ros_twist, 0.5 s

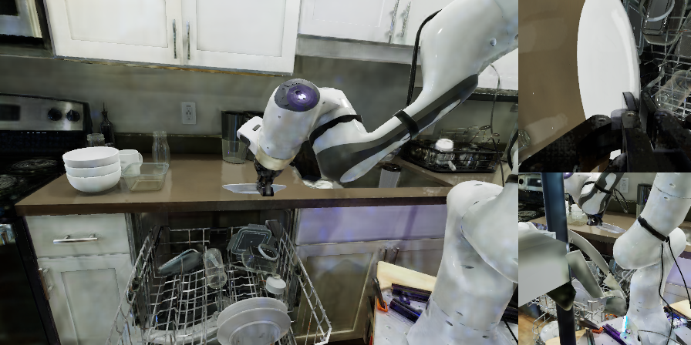R 491 -36 130, 41 -55 -73, -42 59 -69, 6. Camera 224 551 390, 40 -86 -33, -90 -44 6

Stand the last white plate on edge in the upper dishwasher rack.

twist: {linear: {x: -0.021, y: 0.053, z: -0.039}, angular: {x: 0.57, y: 0.42, z: 0.00}}
gripper: {position: 0.000}
